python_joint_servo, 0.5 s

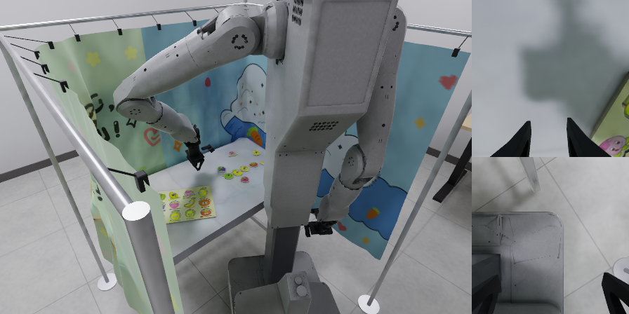R joints 22 0 0 39 0 6 0, 85 -210 -210, 39 0 -92, 0 -100 0, 89. L joints 16 61 -65 -88 10 35 29, 358 385 76, 5 -5 -100, -92 -39 -3, 32. Torso joints -52. Base. Head 17 69. Camera -868 326 968, 82 -10 -56, -12 -99 0
right.servo_j([0.385, 0.005, 0.007, 0.679, -0.006, 0.103, -0.006])
right.gripper.move(0.089)
left.servo_j([0.271, 1.068, -1.141, -1.528, 0.178, 0.605, 0.503])
left.gripper.move(0.032)
torso.move(-0.052)
base.move(0.000, 0.000, 0.000)
head.move(0.303, 1.203)

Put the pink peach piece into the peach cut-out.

left.servo_j([0.366, 0.954, -1.159, -1.460, 0.086, 0.665, 0.612])
left.gripper.move(0.033)
head.move(0.303, 1.205)
